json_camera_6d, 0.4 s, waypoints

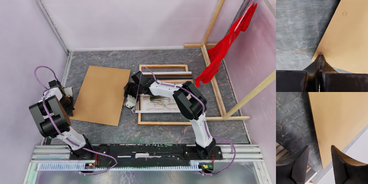R -66 -10 1057, -64 26 72, -73 -48 -48, 42. L -403 132 1016, -2 40 92, 98 -16 9, 0. Camera 952, -3 -50 -87
{"right": {"position": [-0.066, -0.010, 1.057], "rotation": [-0.223, 0.837, -0.499, -0.733, -0.482, -0.481], "gripper": 0.042}, "left": {"position": [-0.403, 0.132, 1.016], "rotation": [-0.179, -0.904, 0.388, 0.984, -0.155, 0.092], "gripper": 0.000}}

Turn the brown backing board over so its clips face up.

{"right": {"position": [-0.072, 0.003, 1.062], "rotation": [-0.190, 0.844, -0.501, -0.740, -0.459, -0.492], "gripper": 0.042}, "left": {"position": [-0.398, 0.148, 1.025], "rotation": [-0.176, -0.893, 0.414, 0.984, -0.152, 0.091], "gripper": 0.000}}
